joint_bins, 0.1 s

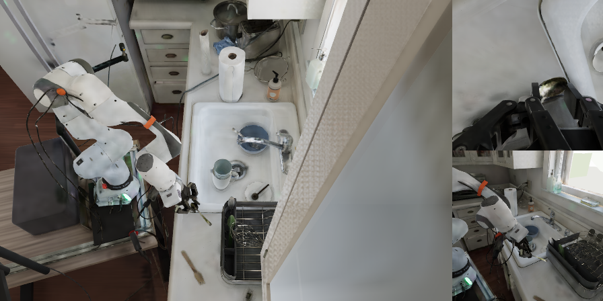R joints -62 -35 24 -167 44 155 -30, 301 -283 126, 37 -23 -90, 69 72 10, 28. Camera 282 -795 1399, 15 49 -86, 96 -29 0

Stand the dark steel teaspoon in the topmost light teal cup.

127 126 132 131 129 120 141 0
